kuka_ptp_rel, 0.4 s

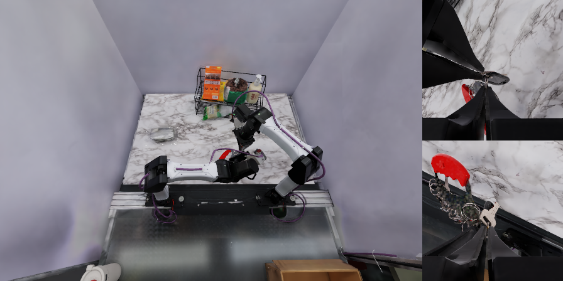R joints 37 93 93 -79 -9 14, 213 -100 196, 4 23 -97, 41 -89 -20, 3. L joints -82 96 74 -19 -45 3, 180 -93 189, 77 -43 -47, -63 -58 -51, 1. Camera -162 59 956, 49 -1 -87, -1 -100 1

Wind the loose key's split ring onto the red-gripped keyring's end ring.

R: PTP_REL {A1 0.13, A2 -0.23, A3 -0.12, A4 0.18, A5 0.15, A6 0.48}
R: GRIP(0.0)
L: PTP_REL {A1 0.06, A2 -0.07, A3 0.22, A4 -0.51, A5 0.32, A6 -0.47}
L: GRIP(0.0)
